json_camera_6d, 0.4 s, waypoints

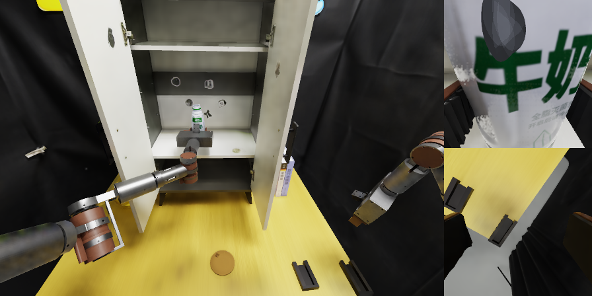R 454 215 629, -2 70 72, 78 -44 45, 72. L -111 -81 910, 1 -40 92, 100 1 -1, 61. Base. Camera 772, 0 -86 -50
{"right": {"position": [0.454, 0.215, 0.629], "rotation": [-0.630, -0.562, 0.536, 0.777, -0.442, 0.449], "gripper": 0.072}, "left": {"position": [-0.111, -0.081, 0.910], "rotation": [0.010, -0.916, -0.400, 1.000, 0.013, -0.007], "gripper": 0.061}, "base": [0.000, 0.000, 0.000]}

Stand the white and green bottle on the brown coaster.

{"right": {"position": [0.454, 0.215, 0.629], "rotation": [-0.629, -0.562, 0.537, 0.777, -0.441, 0.449], "gripper": 0.072}, "left": {"position": [-0.107, -0.095, 0.895], "rotation": [0.004, -0.916, -0.401, 1.000, 0.008, -0.008], "gripper": 0.058}, "base": [0.000, 0.000, 0.000]}
